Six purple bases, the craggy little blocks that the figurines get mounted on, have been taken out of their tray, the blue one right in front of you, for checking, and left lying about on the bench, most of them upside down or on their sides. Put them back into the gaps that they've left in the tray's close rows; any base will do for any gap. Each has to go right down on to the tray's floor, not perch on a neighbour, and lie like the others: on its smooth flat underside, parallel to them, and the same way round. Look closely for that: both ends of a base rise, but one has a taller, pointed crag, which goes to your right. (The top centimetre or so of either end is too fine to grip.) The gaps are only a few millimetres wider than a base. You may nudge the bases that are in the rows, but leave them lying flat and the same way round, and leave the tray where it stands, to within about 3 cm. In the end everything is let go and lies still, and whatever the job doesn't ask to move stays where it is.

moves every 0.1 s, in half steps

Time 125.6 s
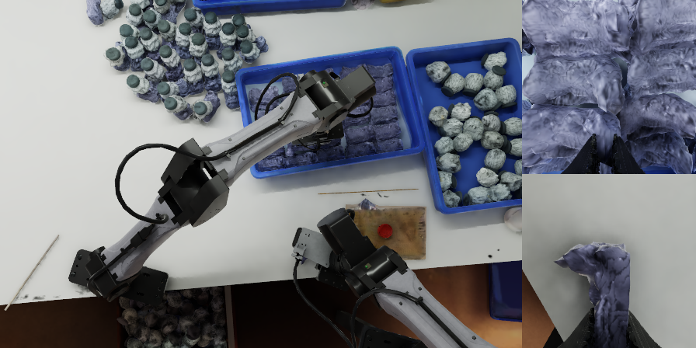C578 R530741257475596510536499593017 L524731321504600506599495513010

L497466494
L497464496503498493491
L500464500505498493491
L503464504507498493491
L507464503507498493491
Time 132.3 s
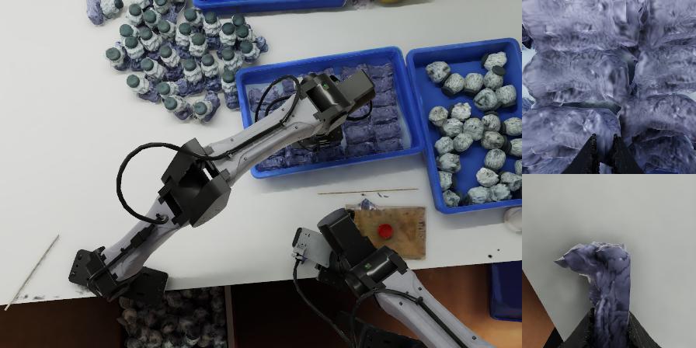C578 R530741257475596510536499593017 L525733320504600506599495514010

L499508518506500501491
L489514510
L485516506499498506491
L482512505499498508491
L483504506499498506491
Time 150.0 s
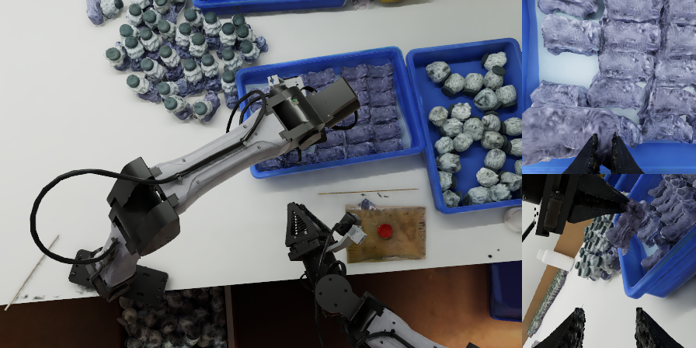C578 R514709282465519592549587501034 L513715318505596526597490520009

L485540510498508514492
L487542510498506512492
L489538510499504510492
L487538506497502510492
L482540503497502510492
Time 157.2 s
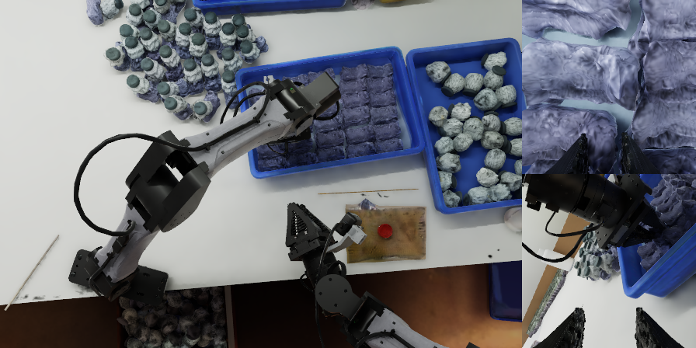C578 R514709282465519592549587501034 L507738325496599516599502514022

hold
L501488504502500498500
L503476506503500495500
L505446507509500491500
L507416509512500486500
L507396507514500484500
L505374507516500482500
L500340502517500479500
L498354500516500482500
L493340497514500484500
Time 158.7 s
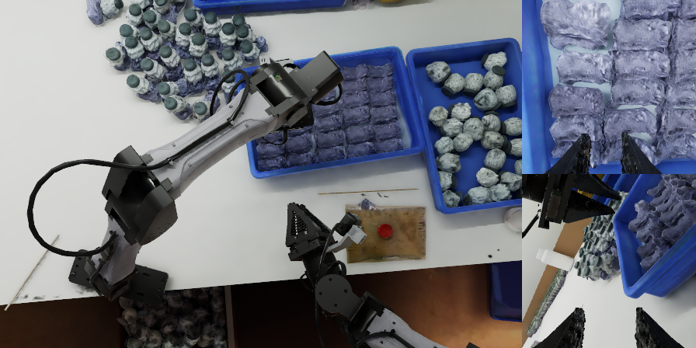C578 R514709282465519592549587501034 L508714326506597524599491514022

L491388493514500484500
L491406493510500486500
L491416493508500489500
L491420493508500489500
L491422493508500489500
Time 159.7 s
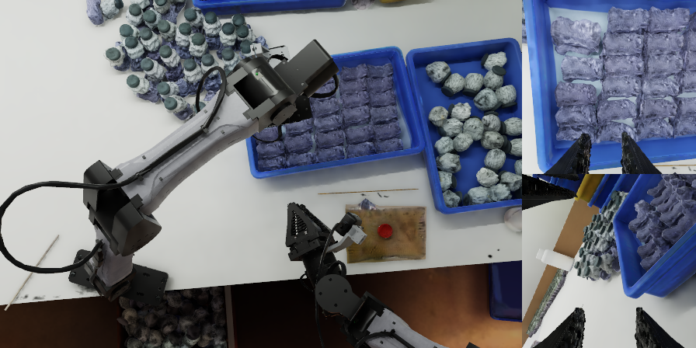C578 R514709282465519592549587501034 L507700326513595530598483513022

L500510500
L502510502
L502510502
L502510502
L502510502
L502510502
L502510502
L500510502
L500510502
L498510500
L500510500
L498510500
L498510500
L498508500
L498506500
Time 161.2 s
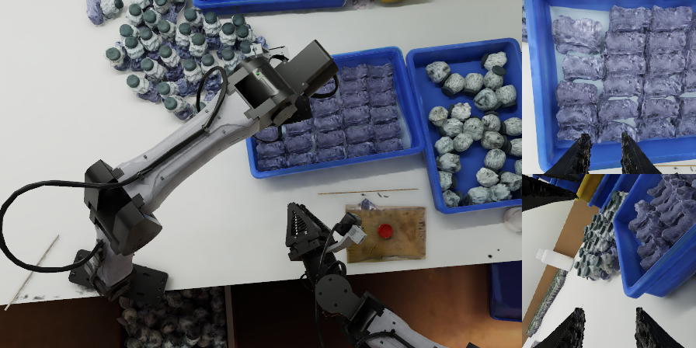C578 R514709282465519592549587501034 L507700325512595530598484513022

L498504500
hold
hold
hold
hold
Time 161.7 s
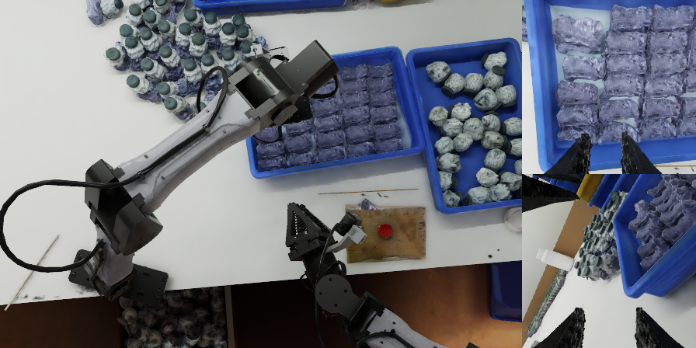C578 R514709282465519592549587501034 L507701325512595529598484513022

hold
hold
hold
hold
hold
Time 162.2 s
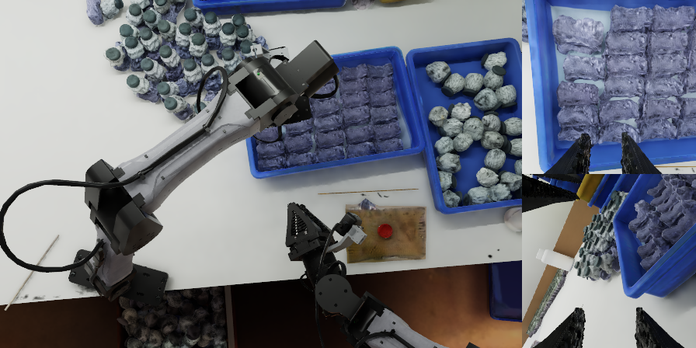C578 R514709282465519592549587501034 L507701326511595529598484513022

hold
hold
hold
hold
hold
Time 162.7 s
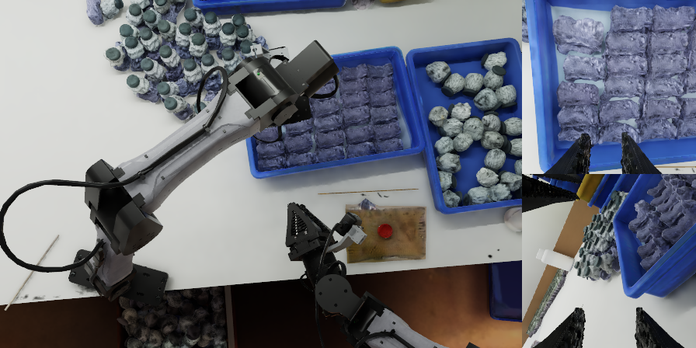C578 R514709282465519592549587501034 L507701326511595530598484513022

done
